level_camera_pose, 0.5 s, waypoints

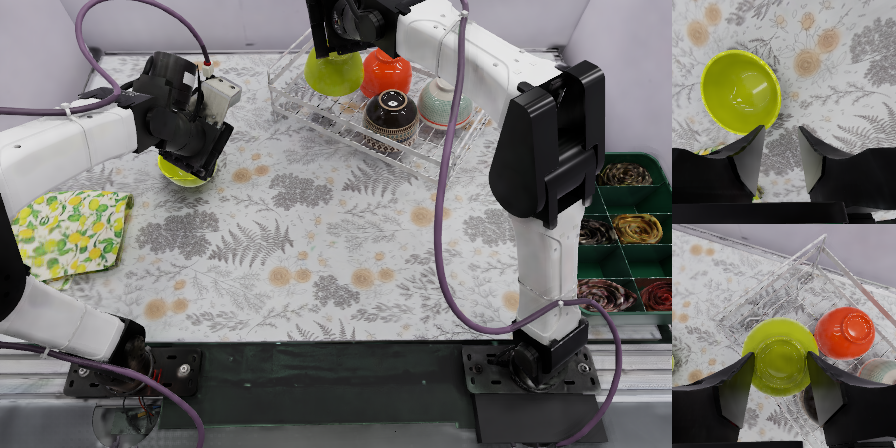R -2 483 645, -30 54 79, 94 2 34, 57. L -240 604 473, 9 84 53, 87 19 -46, 37. Camera 706, 0 87 50, 100 0 0
R499621411470554579594502534057 L440651368509584553587519454037

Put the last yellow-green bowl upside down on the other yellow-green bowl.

R501623413475556579595497532016 L440652370508585552586520453038
